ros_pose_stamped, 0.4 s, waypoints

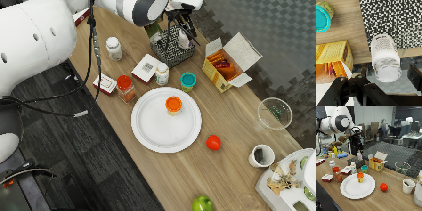R 836 196 138, 34 -6 -94, 19 98 0, 61. Camera 468 -210 833, 20 32 -93, 84 -54 0
pose: {position: {x: 0.8357, y: 0.1963, z: 0.1378}, orientation: {x: 0.092, y: 0.980, z: -0.017, w: 0.173}}
gripper: {position: 0.0609}

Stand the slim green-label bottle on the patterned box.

pose: {position: {x: 0.7954, y: 0.1892, z: 0.1590}, orientation: {x: 0.091, y: 0.981, z: -0.017, w: 0.172}}
gripper: {position: 0.0607}
